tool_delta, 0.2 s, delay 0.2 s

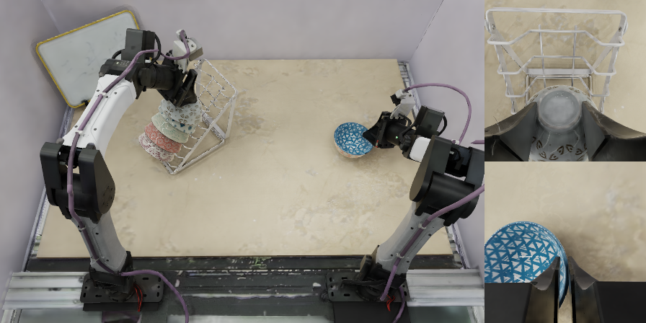R 384 910 602, -39 52 76, 91 32 25, 7. L -137 751 625, 61 64 47, 63 -2 -78, 49. Camera 963, 1 87 48, 100 -1 0

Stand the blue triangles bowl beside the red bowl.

R528492491502505497493 L489501510500483500458
